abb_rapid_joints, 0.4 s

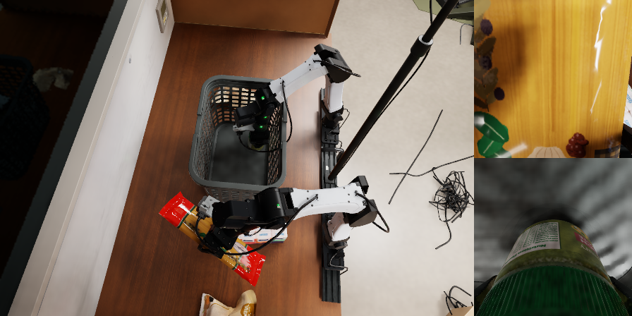R joints 25 103 72 -57 1 19, 299 -112 79, 3 0 -100, 10 -99 1, 67. L joints 15 94 105 -63 4 39, 407 354 320, 60 10 -79, -31 -89 -35, 90. Camera 324 595 1235, 3 -47 -88, -99 -11 2
T_ROB_R: MoveAbsJ [25.5,102.7,71.5,-57.0,1.4,19.0], vmax, fine, tool0;
T_ROB_R: g_MoveTo 67.5;
T_ROB_L: MoveAbsJ [15.0,94.3,104.8,-63.4,3.9,39.2], vmax, fine, tool0;
T_ROB_L: g_MoveTo 89.9;

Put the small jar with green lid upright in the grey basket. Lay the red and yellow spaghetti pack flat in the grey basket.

T_ROB_R: MoveAbsJ [25.3,103.0,71.2,-57.0,0.8,18.5], vmax, fine, tool0;
T_ROB_R: g_MoveTo 61.5;
T_ROB_L: MoveAbsJ [-5.3,91.7,118.6,-72.9,-2.6,29.3], vmax, fine, tool0;
T_ROB_L: g_MoveTo 73.0;
